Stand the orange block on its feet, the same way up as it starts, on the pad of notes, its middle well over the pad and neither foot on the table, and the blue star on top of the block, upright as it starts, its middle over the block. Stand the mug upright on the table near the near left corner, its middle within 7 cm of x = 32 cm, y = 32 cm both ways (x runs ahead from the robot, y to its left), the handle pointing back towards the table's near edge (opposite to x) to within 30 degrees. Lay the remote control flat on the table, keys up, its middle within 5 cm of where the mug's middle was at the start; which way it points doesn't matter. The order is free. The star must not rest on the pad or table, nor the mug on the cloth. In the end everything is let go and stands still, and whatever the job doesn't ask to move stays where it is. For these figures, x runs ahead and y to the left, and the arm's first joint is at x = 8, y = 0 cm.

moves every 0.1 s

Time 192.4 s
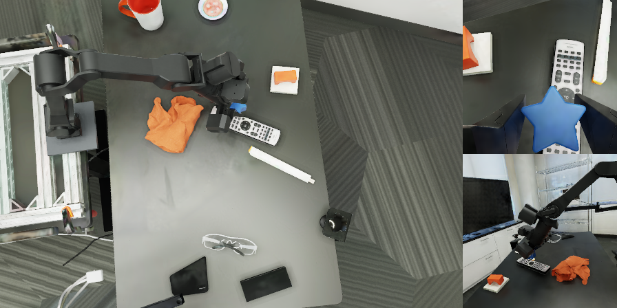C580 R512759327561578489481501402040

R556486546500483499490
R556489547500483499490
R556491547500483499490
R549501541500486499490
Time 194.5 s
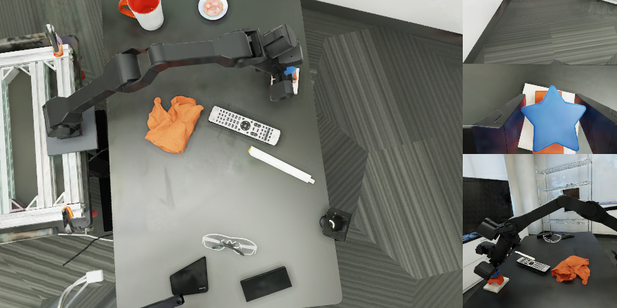C580 R544767353562578508512501401040

R500506499500500500514
R500504500500500500513
R500501500500500500509
hold
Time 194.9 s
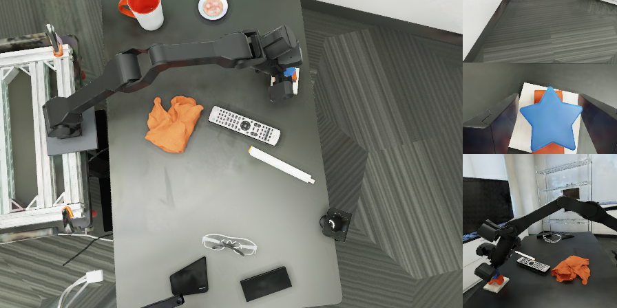C580 R544768353563578508512501401052

hold
hold
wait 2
R496495499500500500515
R494487499500500500515
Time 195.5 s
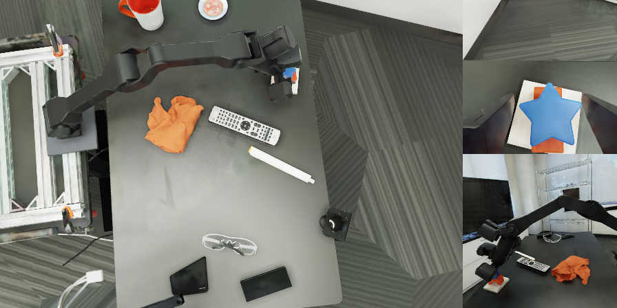C580 R543767353562578508512500401065

R485470498500500500507
R478455497
R473455497500500500519
R473460496500500500519
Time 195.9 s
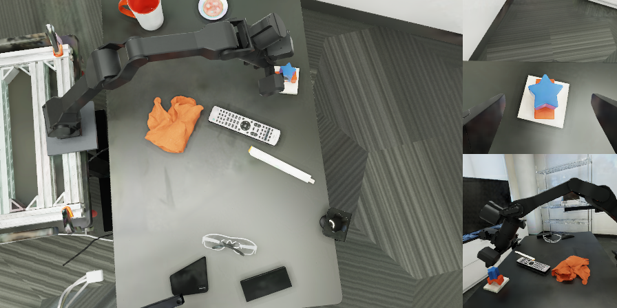C580 R535751352562578508512500401083

R480475498500500500509
R487483498
R494493499
R497499500
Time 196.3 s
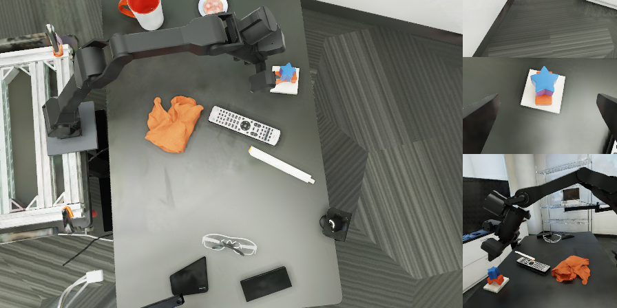C580 R530745351562578508512500401086

hold
hold
hold
hold
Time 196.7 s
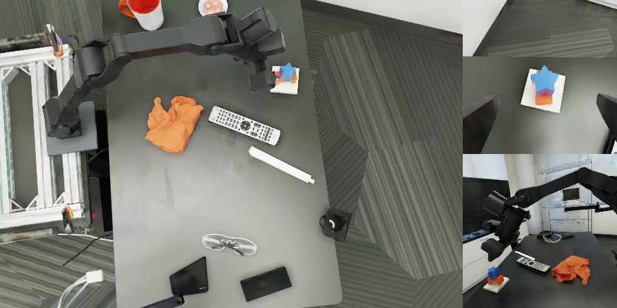C580 R530745351562578508512500401086

hold
hold
hold
hold
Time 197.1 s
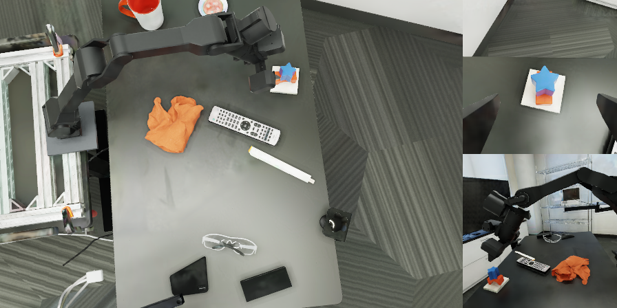C580 R530745351562578508512500401086

hold
hold
hold
hold
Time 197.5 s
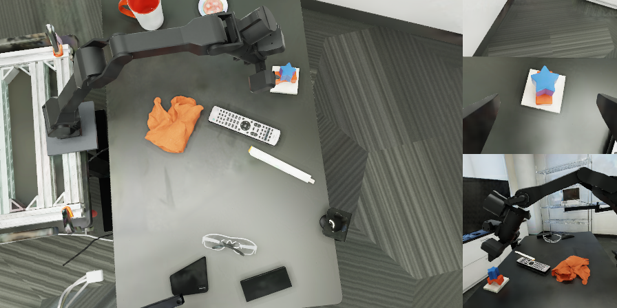C580 R530745351562578508512500401086

done
